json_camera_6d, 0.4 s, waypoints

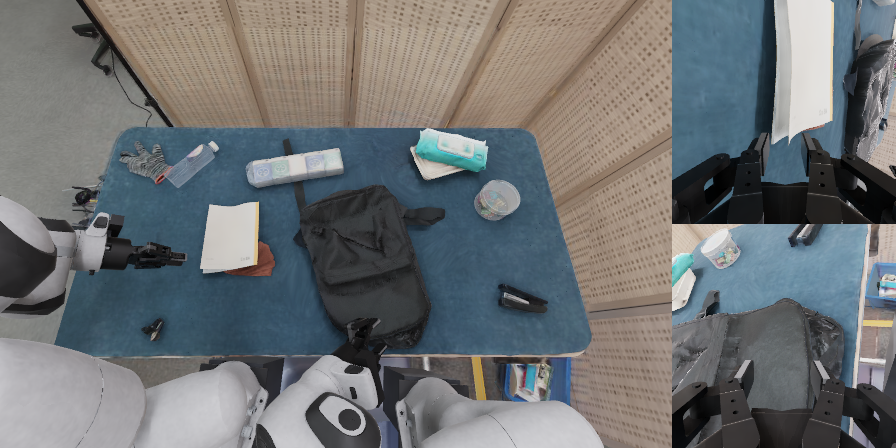R 93 253 687, 58 -20 79, 24 97 7, 51. L -415 92 789, 75 17 64, 65 -40 -65, 30. Camera 851, 0 -36 -93
{"right": {"position": [0.093, 0.253, 0.687], "rotation": [0.775, -0.151, -0.614, 0.243, 0.968, 0.068], "gripper": 0.051}, "left": {"position": [-0.415, 0.092, 0.789], "rotation": [-0.143, -0.900, 0.412, 0.648, -0.400, -0.648], "gripper": 0.030}}

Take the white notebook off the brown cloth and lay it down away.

{"right": {"position": [0.097, 0.261, 0.693], "rotation": [0.780, -0.147, -0.608, 0.228, 0.972, 0.057], "gripper": 0.051}, "left": {"position": [-0.415, 0.090, 0.791], "rotation": [-0.155, -0.894, 0.421, 0.635, -0.417, -0.650], "gripper": 0.030}}
